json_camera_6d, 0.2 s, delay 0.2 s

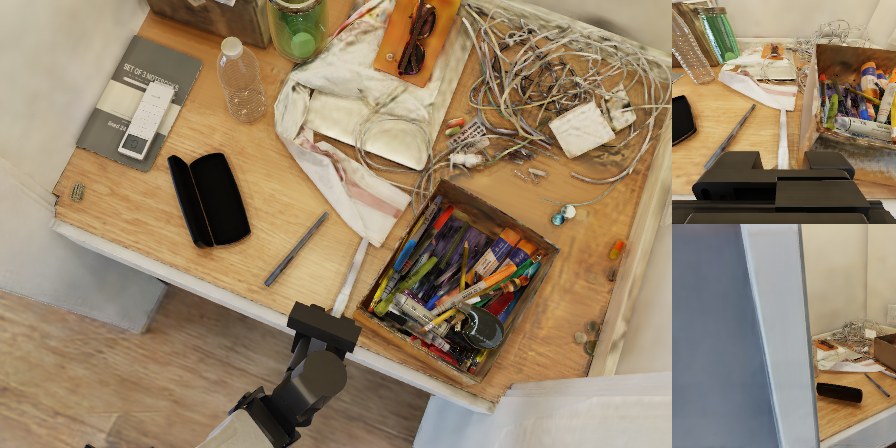R -2 142 991, 33 -67 67, 93 36 -10, 14. Camera 1007, 0 -25 -97
{"arm": {"position": [-0.002, 0.142, 0.991], "rotation": [0.178, -0.654, -0.735, 0.928, 0.361, -0.096], "gripper": 0.014}}

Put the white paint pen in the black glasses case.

{"arm": {"position": [-0.024, 0.141, 0.992], "rotation": [0.189, -0.656, -0.731, 0.925, 0.368, -0.091], "gripper": 0.000}}
